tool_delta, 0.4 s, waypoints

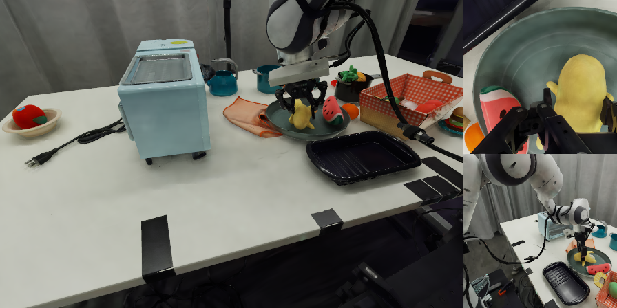R 206 331 600, 27 96 -4, -92 27 27, 48. Camera 377, -2 61 79, 100 3 0

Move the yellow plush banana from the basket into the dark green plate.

R497504506501500500460
